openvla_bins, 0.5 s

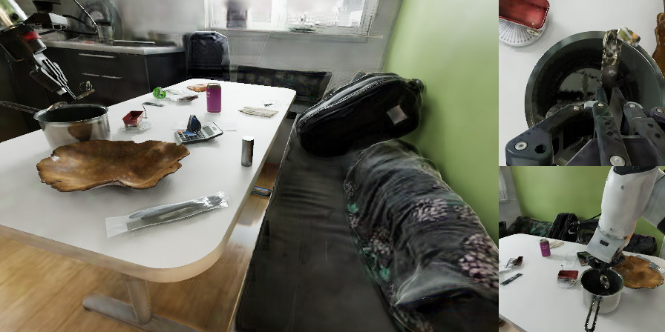R -482 -185 653, 36 73 58, 36 46 -81, 11. Camera 331, 6 -87 -49

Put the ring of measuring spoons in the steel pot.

125 162 148 124 123 135 1
